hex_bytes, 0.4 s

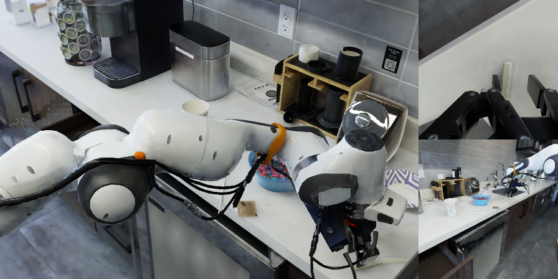R 337 842 710, 16 99 4, -23 0 97, 38. Camera 884, 0 59 81, 100 0 0

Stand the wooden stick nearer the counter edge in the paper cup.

8067F78DB7FE7FD811921
